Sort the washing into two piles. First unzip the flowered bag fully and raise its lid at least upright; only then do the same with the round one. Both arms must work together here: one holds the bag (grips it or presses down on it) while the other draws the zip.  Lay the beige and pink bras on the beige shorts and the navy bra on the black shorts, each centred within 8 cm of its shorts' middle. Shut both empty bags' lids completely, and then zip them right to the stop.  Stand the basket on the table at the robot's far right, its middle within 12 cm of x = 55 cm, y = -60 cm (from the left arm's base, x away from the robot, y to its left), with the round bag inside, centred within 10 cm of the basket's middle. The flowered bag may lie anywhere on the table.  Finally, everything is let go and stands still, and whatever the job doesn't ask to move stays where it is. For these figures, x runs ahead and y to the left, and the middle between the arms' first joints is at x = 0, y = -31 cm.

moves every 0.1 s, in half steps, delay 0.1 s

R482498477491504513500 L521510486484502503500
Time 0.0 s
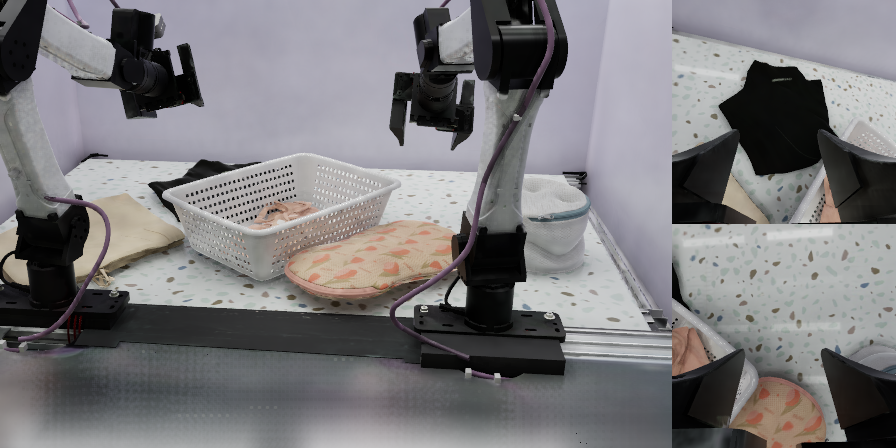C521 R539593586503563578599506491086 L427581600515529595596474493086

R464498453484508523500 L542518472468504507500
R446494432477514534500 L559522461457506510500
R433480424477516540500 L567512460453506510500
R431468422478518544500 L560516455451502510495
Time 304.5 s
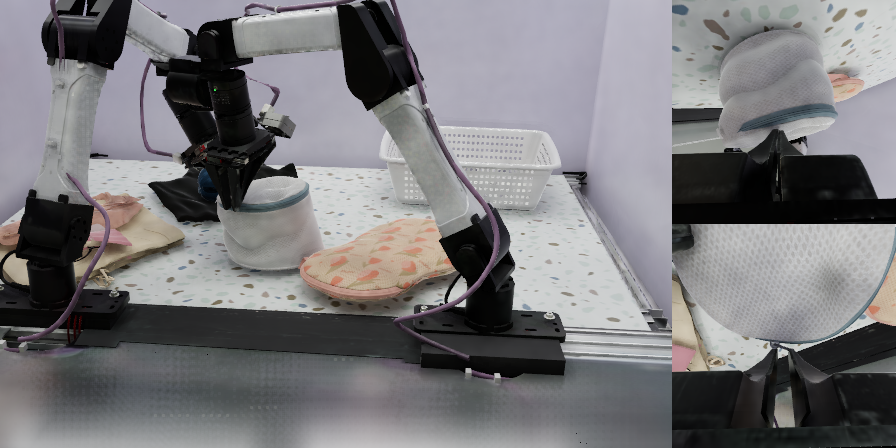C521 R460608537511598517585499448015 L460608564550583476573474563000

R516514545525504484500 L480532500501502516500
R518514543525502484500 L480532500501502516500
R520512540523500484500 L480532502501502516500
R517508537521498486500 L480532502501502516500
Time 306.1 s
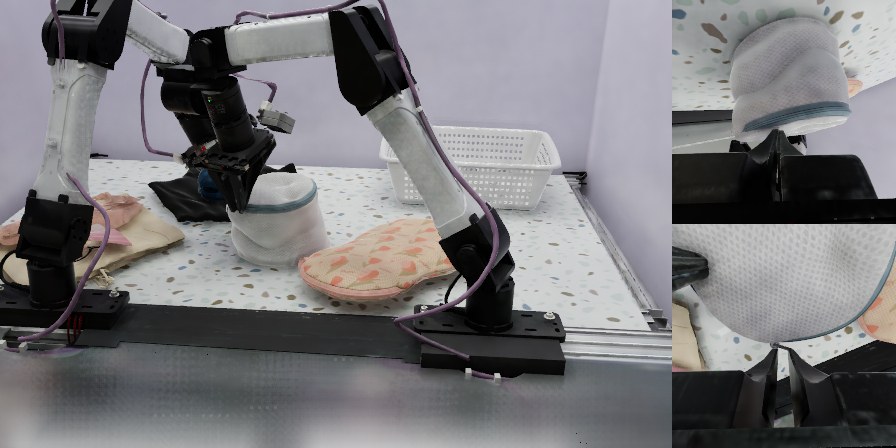C521 R462610542520594527584497447014 L461608565550583477573473563000

R498496500 L478530496499504516500
L478530496499504516500
L478530496500504518500
L478530496500504518500
R500498498500500502490 L478504496499502514490
R500500496500498500490 L478476498499502510500
L468448501501502506514
L460422503502500502508
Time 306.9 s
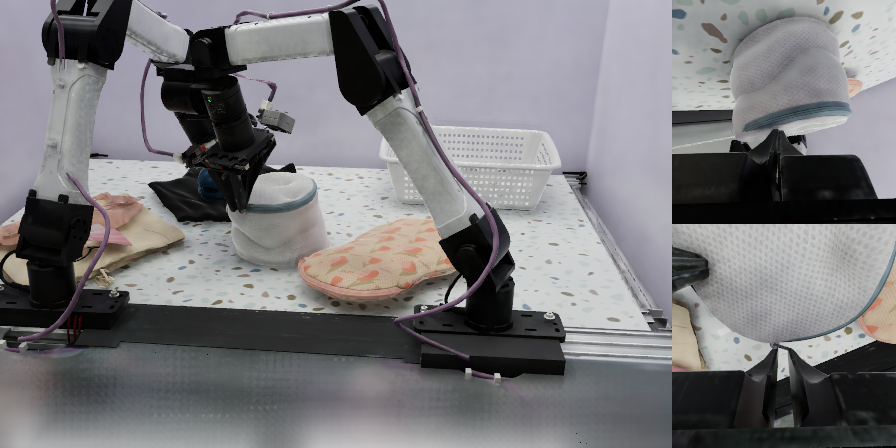C521 R462610542520594527585497447014 L460608565550583477573473563000

R501500492 L470424501502502496506
R502486482494498499490 L454422504501500492518
R502472476492498497490 L440420501503502490522
R502458478492498499490 L426418502505502490517
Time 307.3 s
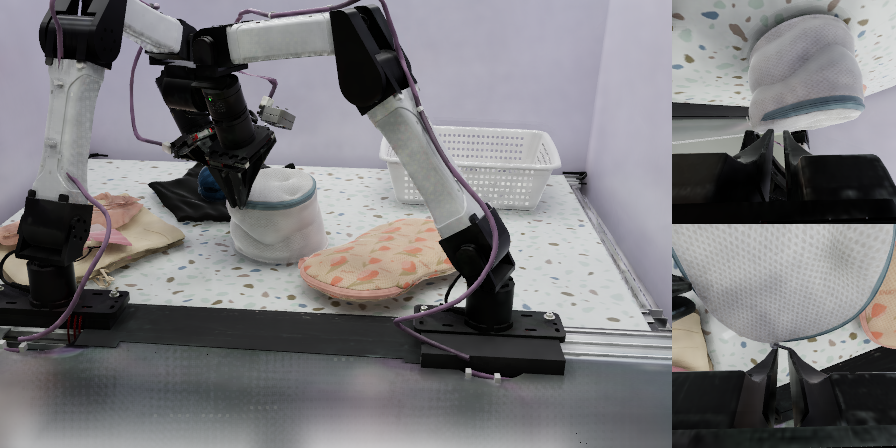C521 R461608545519593531584501446014 L454605566545586475574479563018

R514454477492498497490 L416414503507502487525
R528464473491496493490 L416412501507504487524
R536466473489494491490 L419412497509506487517
R550452478493490493490 L447420493509508489500
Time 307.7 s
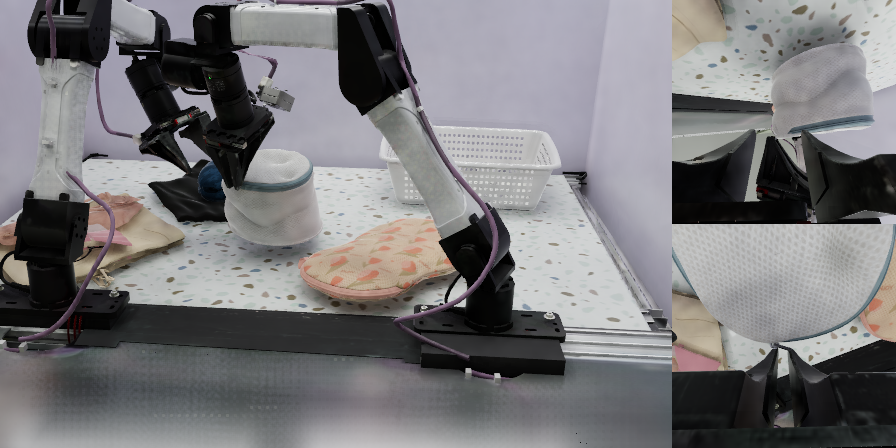C521 R461601546516593532584504446014 L440600568546585475573480565050

R565434486497486494490 L475434488507508489500
R565436488500486496490 L497444486507506489500
R579434489501484494490 L507448489507504489500
R583440489501482492490 L507450493509502489500
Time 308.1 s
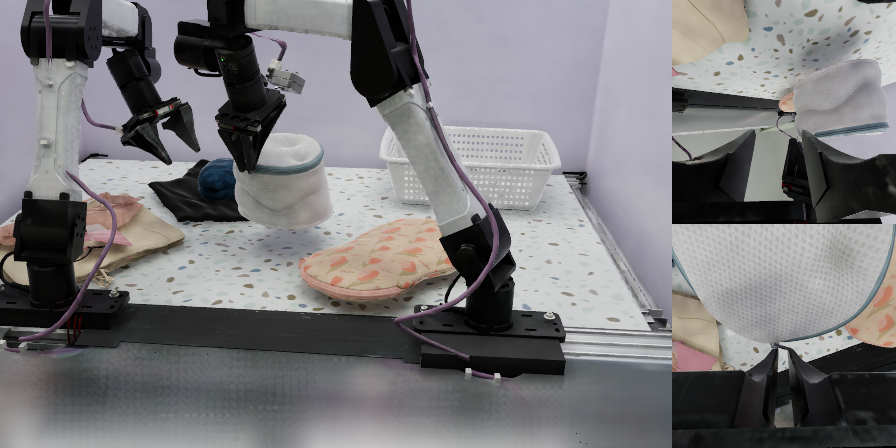C521 R466593547515592535587505450014 L434598568546585475574480564051

R571460486497484490490 L507450493509502489500
R575460489497482488490 L508452495509502489500
R580460491497482488490 L508458497507500489500
R575470485495482486490 L508474499503500492500
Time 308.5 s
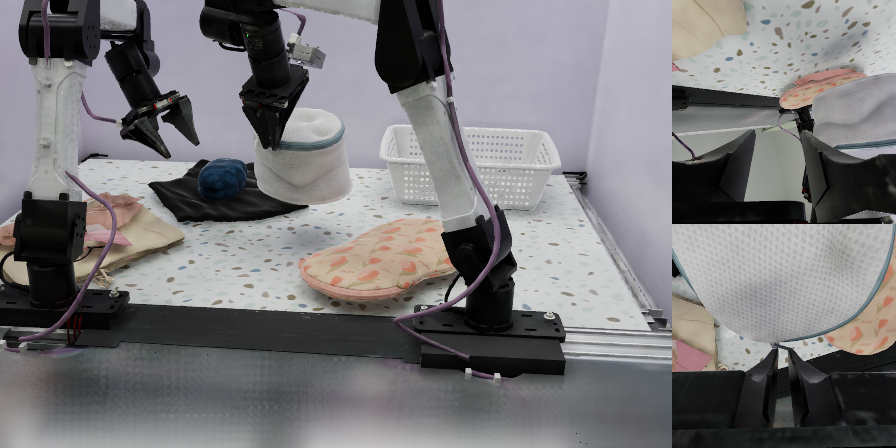C521 R476585549514591539589505455014 L434593567547585476575476562051

R585472489495482488490 L506492499
R589476490497482490490 L504504502
R583484489497482490490 L500508504
R582486497501484494490 L500508504
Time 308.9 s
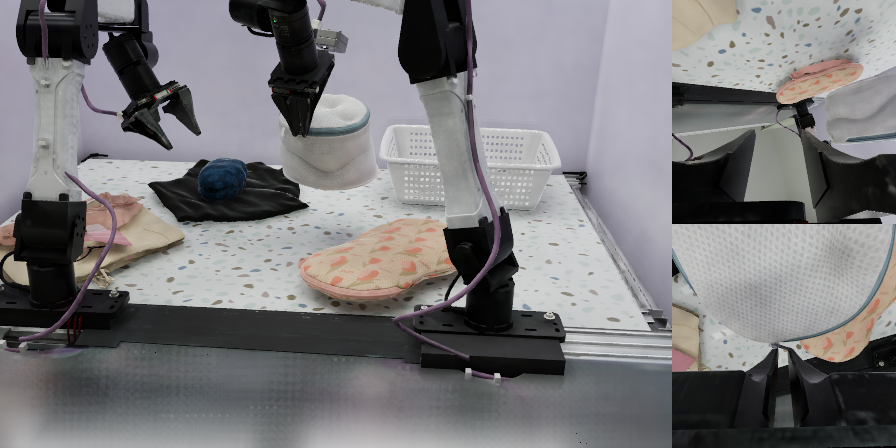C521 R488580550516590540592501460014 L435590567549584477574473562051

R578490501502482498490 L500508504
R572500502502484498490 L500508504
R575500506502484498490 L498508504
R571500506504482500490 L498508504
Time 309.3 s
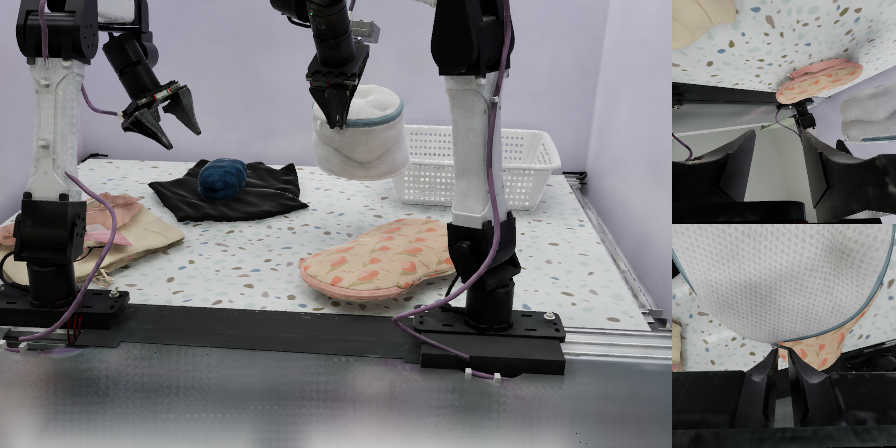C521 R502577551517589543593500464014 L435590567550584477574473562051

R563502505502482500490 L500508502
R569502506502482500490 L500504502
R567500508502480500490
R557506505500480502490
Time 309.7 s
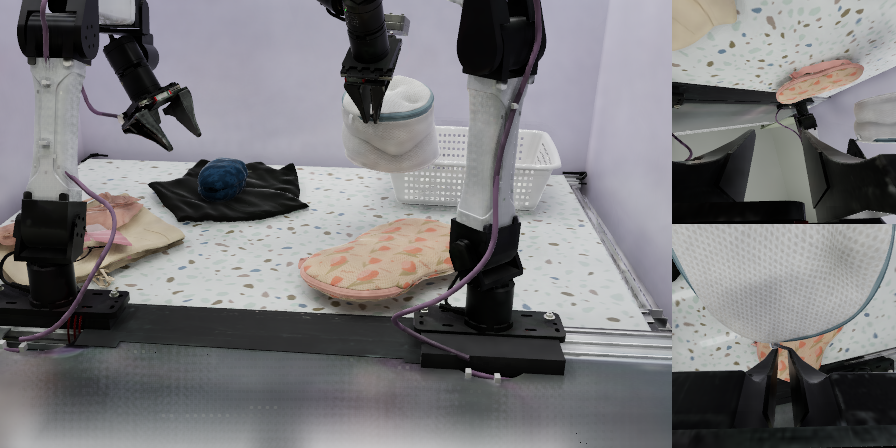C521 R515575554517587547594499467014 L435591567550584476574474562051

R559506505500478502490
R555506507500476504490
R549508506501476506490
R551506512503476506490
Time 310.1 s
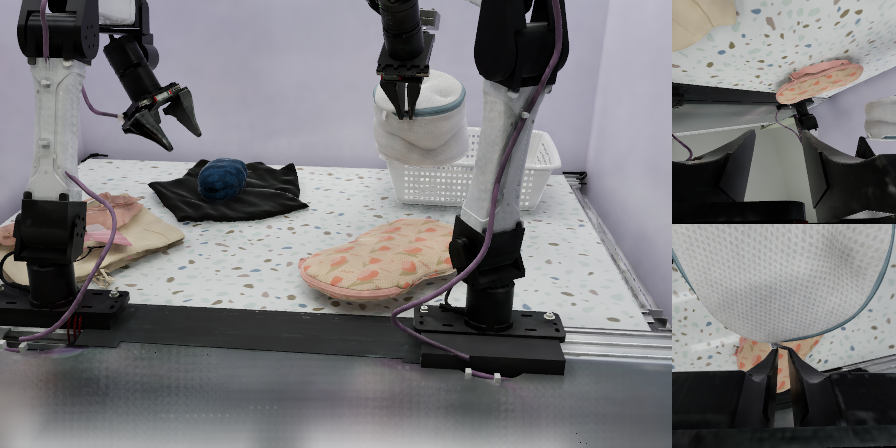C521 R529574556519585549595497470014 L436591567550584477574474562051

R549506514503474506490
R542508516503474506490
R539510531503474508490
R534510545505472508490
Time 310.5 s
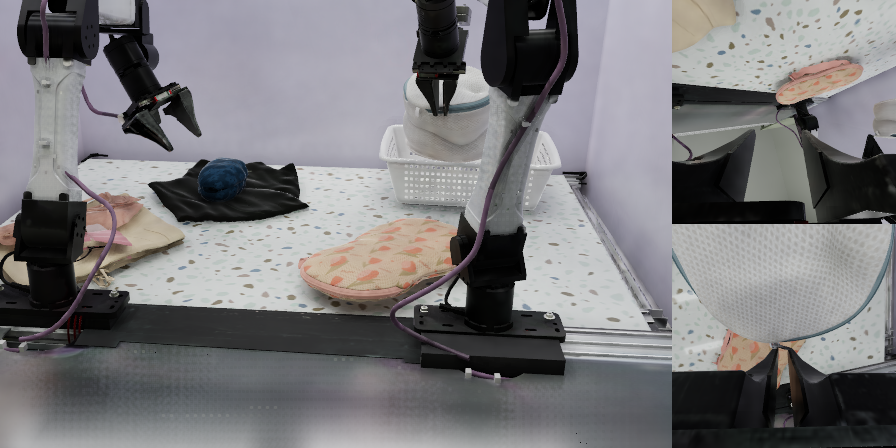C521 R541573557519584551596495472014 L436591567550584477574473562051

R520512548505474510490
R512516565507476507490
R501520580507476507490
R491522577505478510490
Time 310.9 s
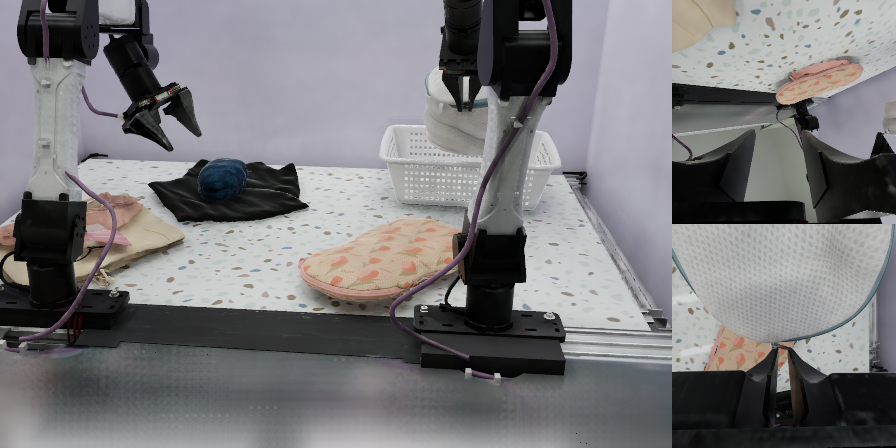C521 R551572563518583554597495477014 L436591567550584477574473562051

R494514589509480511490
R496500597513482511490
R490492587515484511490
R492496595515484511490
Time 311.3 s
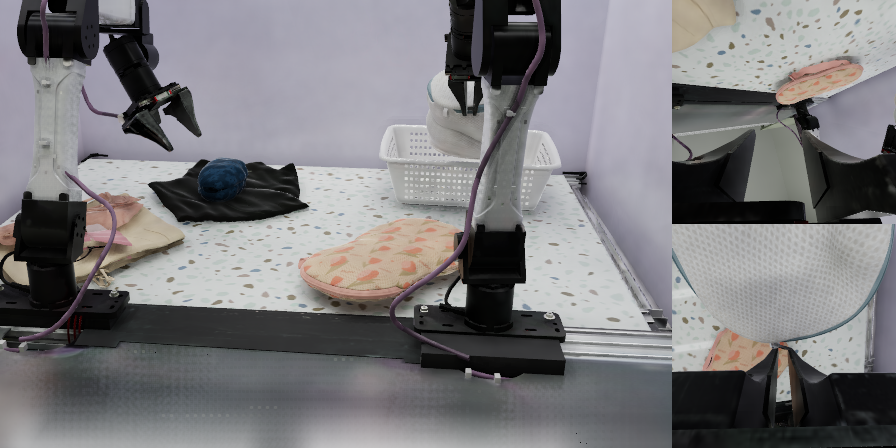C521 R555575572516583553598494480014 L436591567550584477574473562051

R492502595515484511490
R491500585513484511490
R496502593515486509490
R496502597515484509490
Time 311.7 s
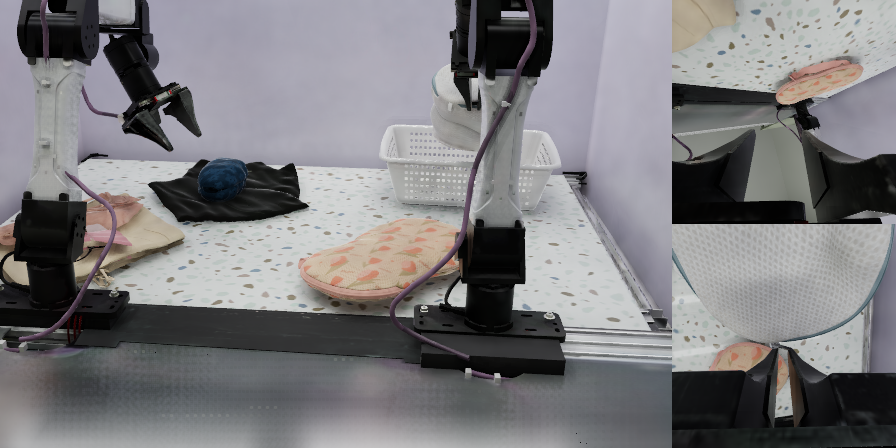C521 R558576582516582555598494481014 L435591567550584477574473562051

R492498587515486509490
R494506593513486511490
R494514593511484511490
R492532591505486512490
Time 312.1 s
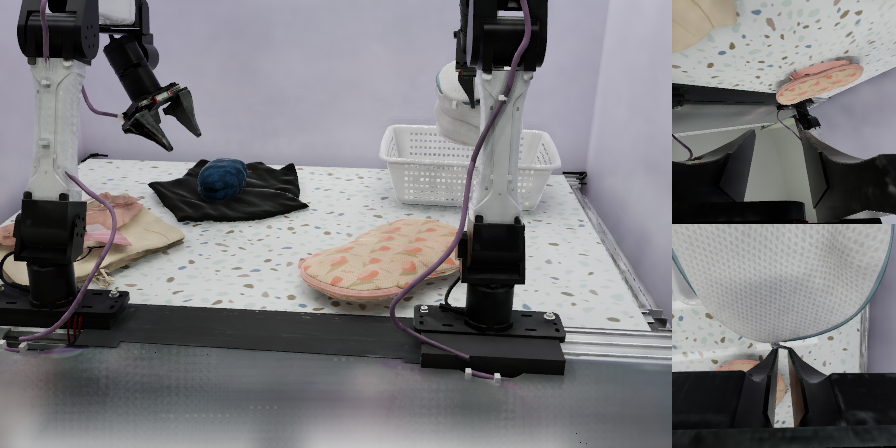C521 R562577593516581557598493482014 L435591567549584477574474562051

R487552581499486512490
R479568564493486513490
R475572554489488515490
R476570550489488515490
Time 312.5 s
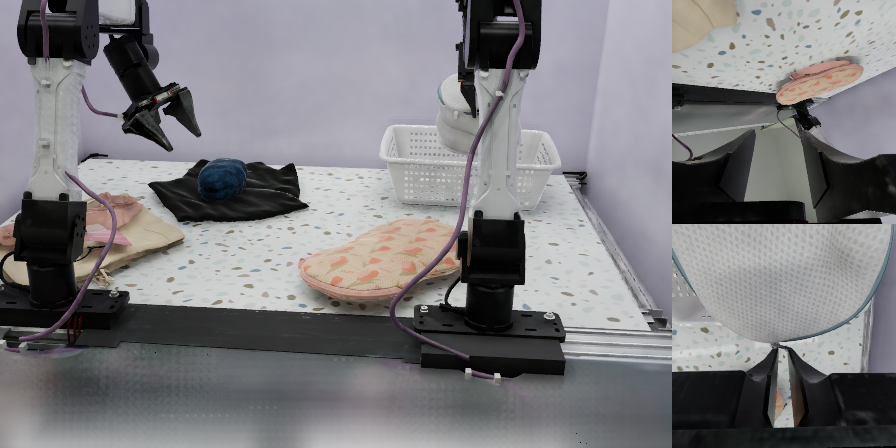C521 R564586602514583553598493484014 L435591567549584477574474562051

R476568550489490515490
R475570540485490515490
R475568530483490516490
R474552520487490515490
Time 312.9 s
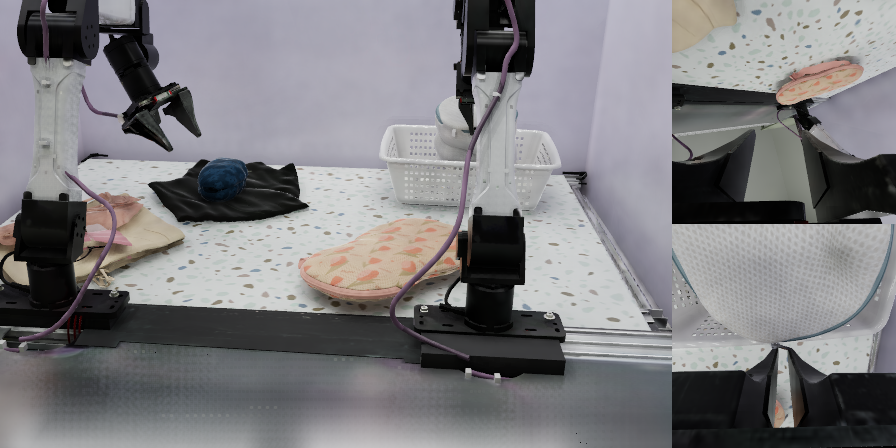C521 R564596608513587547599493485014 L435591567549584477574474562051

R473544512487492515490
R473536508487492515490
R473534512489492515490
R472532506489492515490
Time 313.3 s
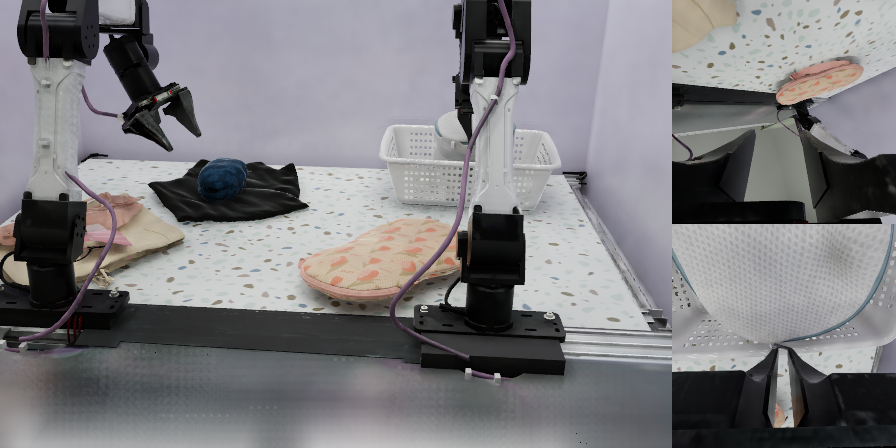C521 R565601611512590542599493485014 L435591567549584477574474562051

R472534500489492515490
R472530500489492515490
R472530504491492515490
R472532506489494515490
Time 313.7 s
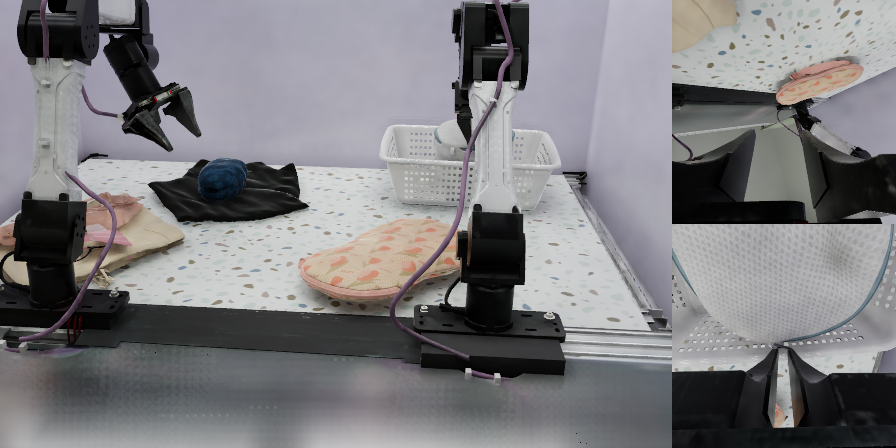C521 R565604611512592538599493486014 L435591567549584477574474562051

R472536504489494515490
R472530502489494515490
R472524498493494515490
R472516498495494514490
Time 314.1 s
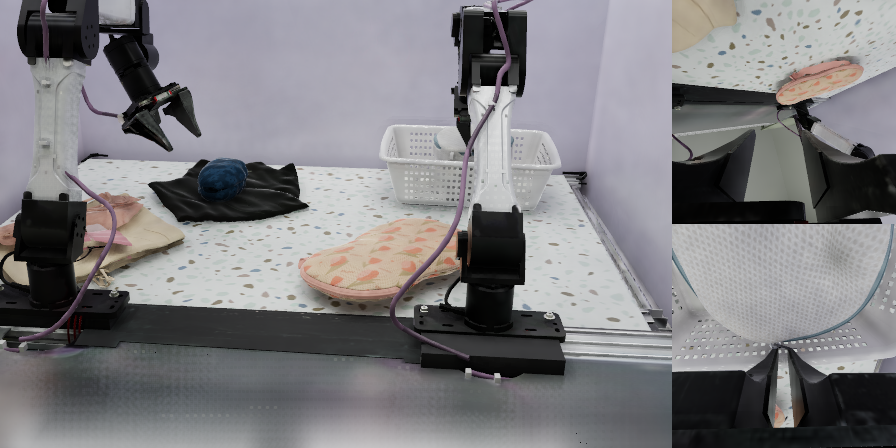C521 R565607612512593534599493486014 L435591567549584477574474562051

R472514498497494514490
R470512501497494514490
R472512500499494514490
R474512502499494514490
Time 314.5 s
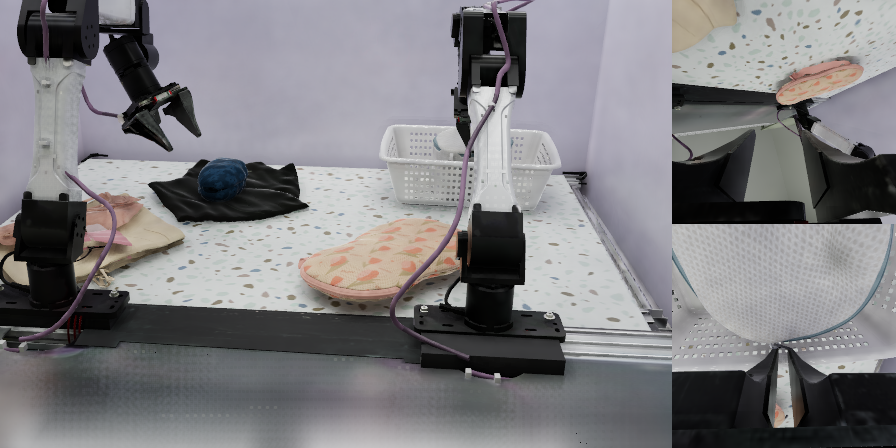C521 R564607612511594533599494487014 L435591567549584477574474562051

R478512502499496510490
R484510501499496508490
R490510501
R496508500
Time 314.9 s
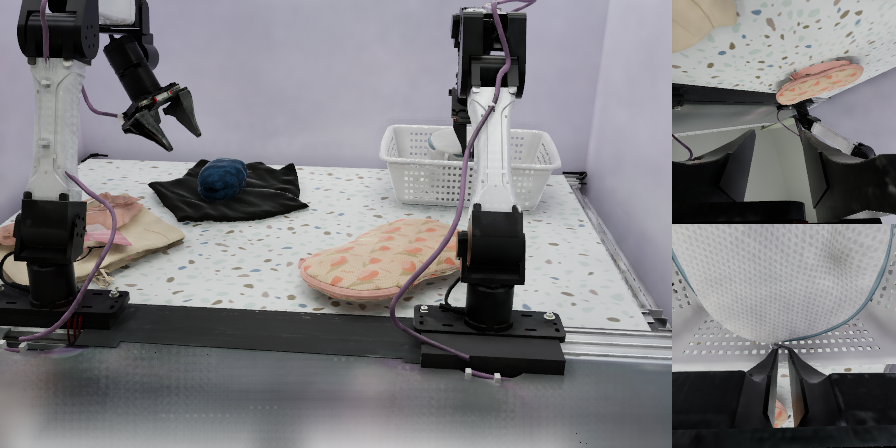C521 R562608612506594533599498488014 L435591567549584477574474562051

R498506500
R498506500
R498506500
R498506500
R500506500
R500506498
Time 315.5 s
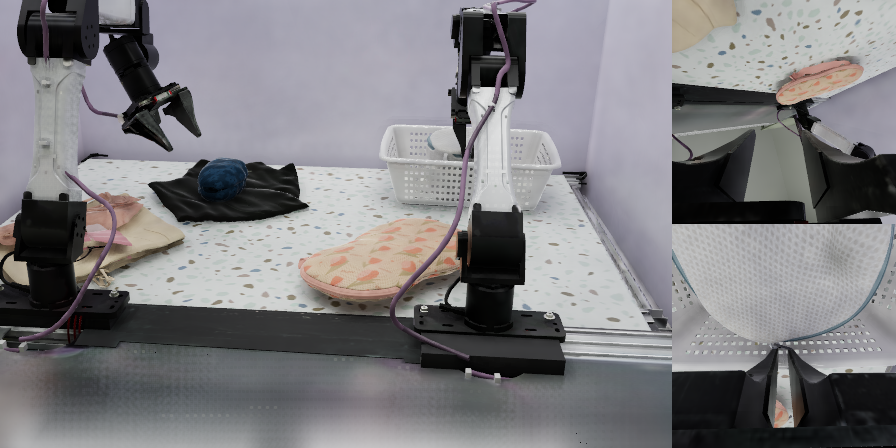C521 R562608612505594533599499488014 L435591567549584477574474562051

R500504498
R500504496
R500504496
R500504496
R498504496
R500504496498500500530
R500504496498500500530
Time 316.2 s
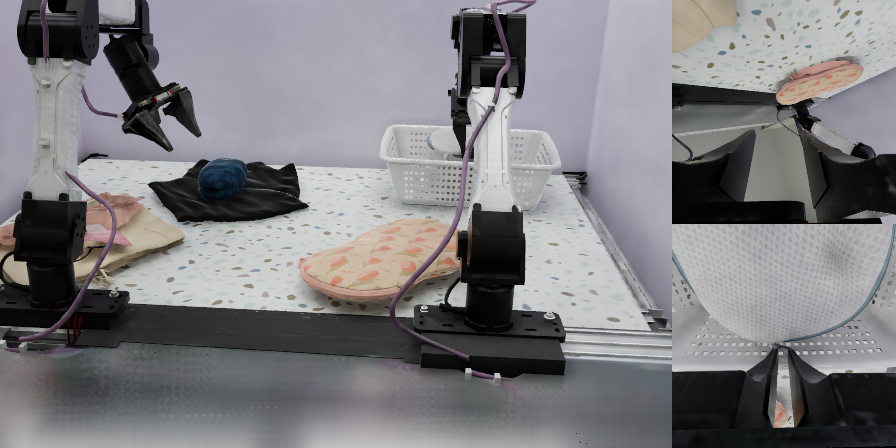C521 R562608612505594534599499489014 L435591567549584477574474562051

R502502498498502498526
R504496500
R504492500
R506488499
